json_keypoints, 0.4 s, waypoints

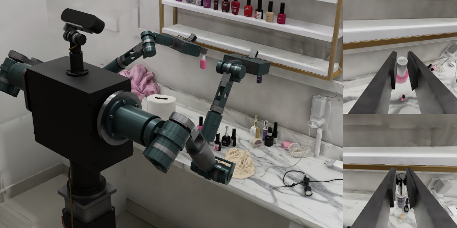R 752 -214 376, 97 7 -22, 7 -100 -2, 14. L 730 55 370, 89 -25 -37, -26 -96 1, 15. Base. Head 0 37. Camera -889 -1241 1061, 67 61 -43, 67 -74 0
{"right": {"points": [635.1, -222.4, 402.3, 750.8, -196.8, 376.8, 753.2, -230.7, 376.0]}, "left": {"points": [622.5, 84.3, 414.3, 725.3, 38.0, 369.7, 734.4, 71.4, 369.4]}, "base": [0.0, 0.0, 0.000], "head": [0.000, 0.650]}

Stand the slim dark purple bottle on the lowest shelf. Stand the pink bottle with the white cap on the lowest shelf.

{"right": {"points": [647.2, -211.9, 508.0, 764.6, -201.1, 483.5, 764.7, -221.1, 483.4]}, "left": {"points": [651.8, 123.3, 515.4, 760.5, 94.3, 472.5, 763.9, 114.0, 472.5]}, "head": [0.000, 0.648]}
